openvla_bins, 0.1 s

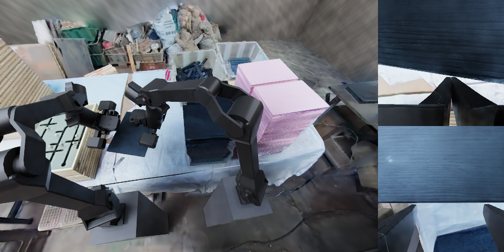R -147 32 612, -22 54 81, 15 -80 57, 60. L -321 14 623, 16 29 94, -11 95 -28, 0. Camera 766, 0 -59 -81

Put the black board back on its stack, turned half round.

129 126 123 128 131 131 179 129 125 125 128 130 131 0
